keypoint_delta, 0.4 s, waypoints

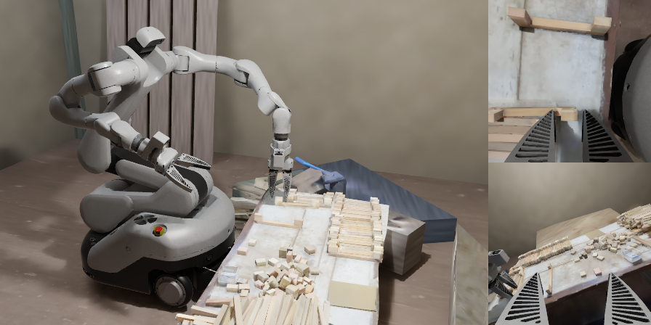R -159 625 1551, 87 40 -30, -43 31 -85, 119. L 146 802 1800, -1 100 -7, -99 0 17, 49. Camera 849, 0 34 94, 100 0 0

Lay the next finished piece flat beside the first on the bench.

L498515501532500493472499504
